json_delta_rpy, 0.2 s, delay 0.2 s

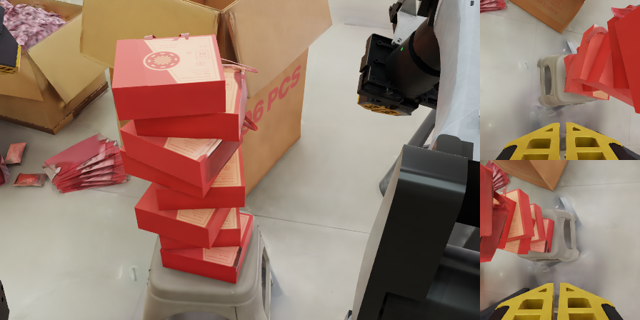R 277 -229 282, 49 24 -83, 2 -96 -27, 0. L 291 267 285, 50 -24 -83, 4 -95 30, 0. Camera -218 -122 618, 73 9 -68, 13 -99 1

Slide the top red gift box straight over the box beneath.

{"right": {"position": {"x": 1.7, "y": 22.3, "z": -5.9}, "rotation": {"roll": 7.5, "pitch": 0.2, "yaw": 0.6}}, "left": {"position": {"x": 9.6, "y": -6.9, "z": -7.3}, "rotation": {"roll": -7.4, "pitch": -0.9, "yaw": 0.5}}}
